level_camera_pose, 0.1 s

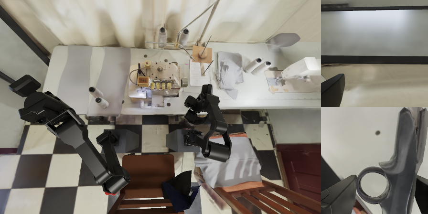R 251 802 199, -8 99 7, 59 -1 81, 43. L -455 462 188, -83 11 54, 1 -98 21, 71. Camera 812, 5 96 26, 100 -5 0
R563700300492599507559499581043 L386615297417511554501402521071

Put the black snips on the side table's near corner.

R563700299492600506560500580034
